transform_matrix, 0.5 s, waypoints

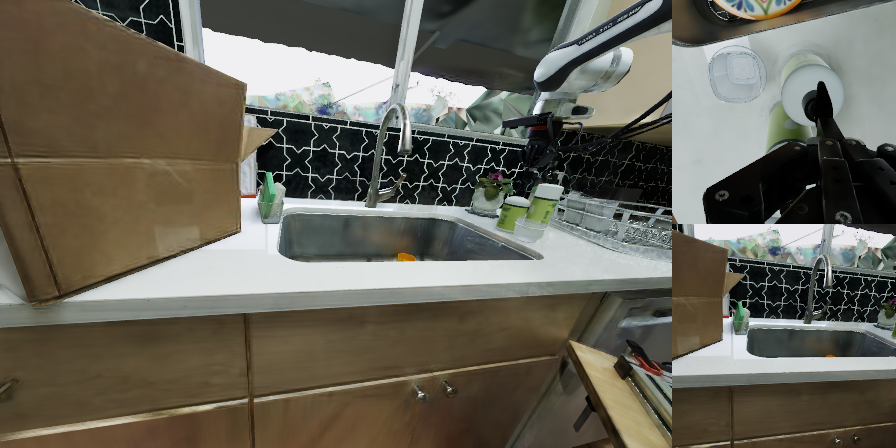R 518 325 198, 1 -1 -100, 86 51 0, 0. Camera -431 472 212, 81 49 -33, 55 -83 10
matrix: -0.507 0.862 0.006 0.518 0.862 0.507 -0.010 0.325 -0.011 0.000 -1.000 0.198; gripper: 0.000

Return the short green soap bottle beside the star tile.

matrix: -0.510 0.860 0.003 0.518 0.860 0.510 -0.005 0.327 -0.006 0.000 -1.000 0.198
